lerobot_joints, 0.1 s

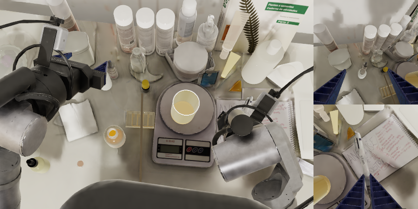R joints -13 -19 22 -124 -2 102 -30, 346 -196 92, 42 -15 -89, -48 -87 -8, 12. L joints -10 13 3 -138 19 87 83, 426 185 230, 75 -21 -63, -17 -98 12, 89. Camera 143 -11 889, 29 4 -96, 13 -99 0
{"right_j1.pos": -13.4, "right_j2.pos": -19.4, "right_j3.pos": 22.5, "right_j4.pos": -124.0, "right_j5.pos": -1.7, "right_j6.pos": 102.1, "right_j7.pos": -29.8, "right_grip.pos": 12, "left_j1.pos": -9.5, "left_j2.pos": 12.8, "left_j3.pos": 3.4, "left_j4.pos": -137.6, "left_j5.pos": 19.3, "left_j6.pos": 87.2, "left_j7.pos": 82.5, "left_grip.pos": 86}

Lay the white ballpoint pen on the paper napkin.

{"right_j1.pos": -13.8, "right_j2.pos": -19.8, "right_j3.pos": 24.3, "right_j4.pos": -132.1, "right_j5.pos": -4.9, "right_j6.pos": 101.1, "right_j7.pos": -32.8, "right_grip.pos": 0, "left_j1.pos": -12.3, "left_j2.pos": 15.3, "left_j3.pos": 3.8, "left_j4.pos": -135.7, "left_j5.pos": 28.7, "left_j6.pos": 89.1, "left_j7.pos": 74.4, "left_grip.pos": 65}
